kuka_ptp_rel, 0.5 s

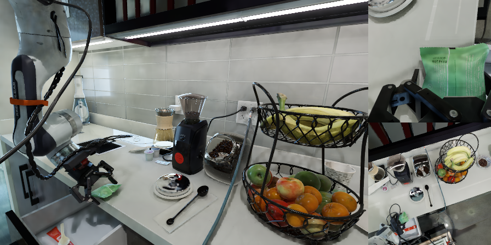R joints 5 18 19 -152 -88 132 13, 373 42 -1, 34 -58 -74, -94 -15 -31, 88. Camera 13 -479 402, 84 49 -22, 51 -86 3

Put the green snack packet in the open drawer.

PTP_REL {A1 0.13, A2 -0.03, A3 -0.14, A4 0.11, A5 0.19, A6 0.17, A7 -0.39}
GRIP(81.7)
